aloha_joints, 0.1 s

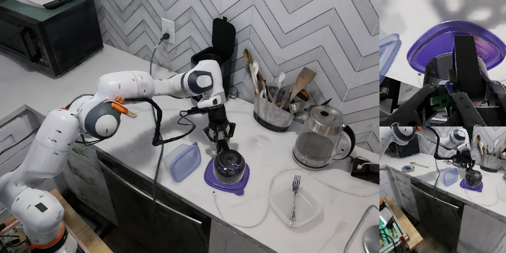R joints 9 46 -24 -65 -20 94 113, 667 -222 81, -31 -56 -77, 87 -49 0, 27. Camera -45 -733 1055, 51 50 -70, 70 -72 0
[0.158, 0.795, -0.421, -1.133, -0.356, 1.640, 1.974, 0.33]

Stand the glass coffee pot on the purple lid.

[0.161, 0.790, -0.422, -1.139, -0.357, 1.640, 1.976, 0.81]
